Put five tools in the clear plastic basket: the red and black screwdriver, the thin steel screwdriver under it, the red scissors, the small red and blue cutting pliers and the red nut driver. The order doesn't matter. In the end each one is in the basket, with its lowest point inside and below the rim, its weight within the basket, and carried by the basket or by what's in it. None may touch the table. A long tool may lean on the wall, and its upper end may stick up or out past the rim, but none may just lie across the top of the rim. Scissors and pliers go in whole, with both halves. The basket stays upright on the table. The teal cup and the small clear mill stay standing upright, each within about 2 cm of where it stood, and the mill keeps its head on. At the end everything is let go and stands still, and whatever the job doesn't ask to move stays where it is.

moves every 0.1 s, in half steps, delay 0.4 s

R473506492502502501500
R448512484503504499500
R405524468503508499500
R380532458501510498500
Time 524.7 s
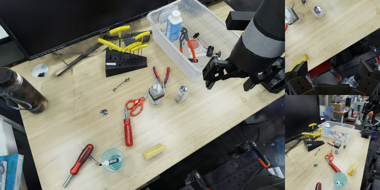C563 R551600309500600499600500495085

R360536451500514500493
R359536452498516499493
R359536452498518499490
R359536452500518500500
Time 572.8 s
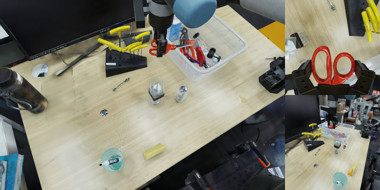C563 R515626370500600500503500600069

R592538608498572499490
R590550608498568499490
R580576596498558499490
R572596585500550500490
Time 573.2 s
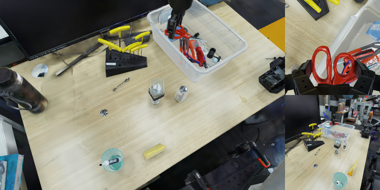C563 R532627391500600500553500585069

R552612558500530500490
R536614541499514502490
R518602518
R510590507
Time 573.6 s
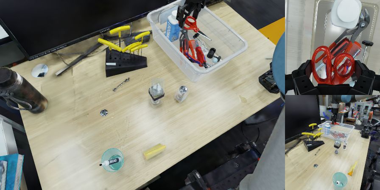C563 R547637409500600500581500558069

R504566500
R503552499
R503530499498500499514
R504522497498500499514
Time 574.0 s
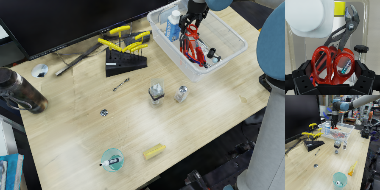C563 R551654414499600501585500553069

R504514497498500499514
R502514496498500499510
R502514496
R502514496
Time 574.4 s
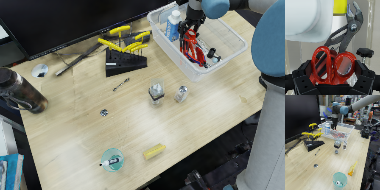C563 R551659414499600501585500553073

R501508498
R501504498
hold
hold
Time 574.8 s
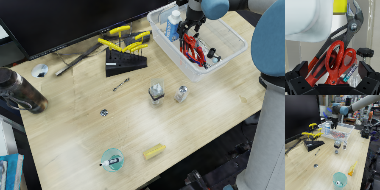C563 R551660414500600501585500553083

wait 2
R500476500
R500454500
R503408499
R504378497
R513356482
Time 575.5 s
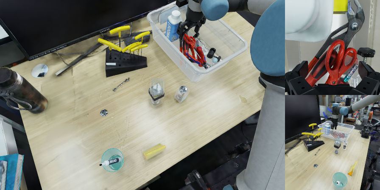C563 R551659414500600500585500553083

R523358466
R536376448
R539394441
R534424448
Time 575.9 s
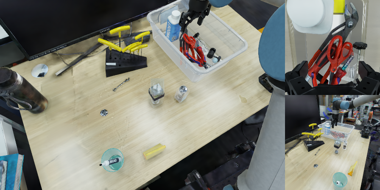C563 R552643412500600499585501553083

R525442461
R514470480
R506482492
R501492498
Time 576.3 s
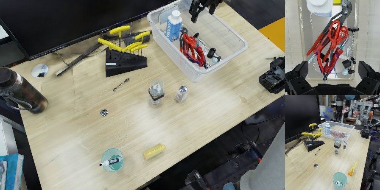C563 R558624403500600500585500553083

R501492498
R501492498
R501490498
R500494500
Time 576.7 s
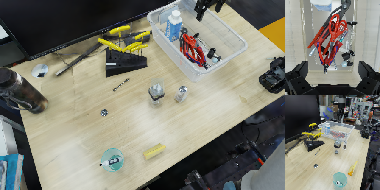C563 R560621400500600500585500553083

hold
hold
hold
hold
hold
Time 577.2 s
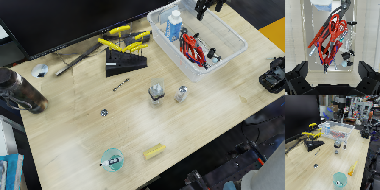C563 R560620400500600500585500553083

hold
hold
hold
hold
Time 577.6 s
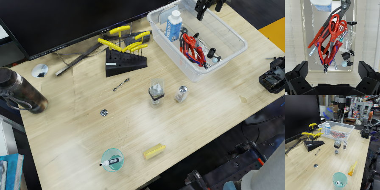C563 R560620400500600500585500553083

hold
hold
hold
hold
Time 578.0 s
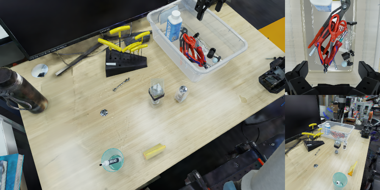C563 R560620400500600500585500553083

done
